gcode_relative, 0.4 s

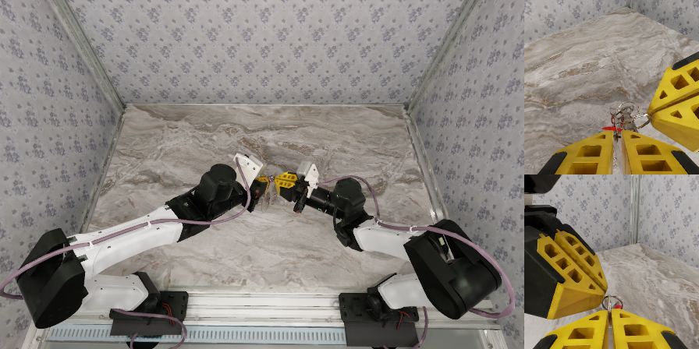R 277 -36 203, 45 89 -1, 89 -45 -1, 2. L 282 3 201, 64 -64 -42, -68 -73 7, 3. Camera -118 -2 871, 53 1 -85, 1 -100 0

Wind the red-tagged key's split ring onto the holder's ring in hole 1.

T1 G91 G1 X0.0 Y0.0 Z0.0 A0.0 B0.0 C0.0 S0.0
T2 G91 G1 X-0.3 Y0.1 Z0.5 A0.0 B0.0 C0.0 S0.0
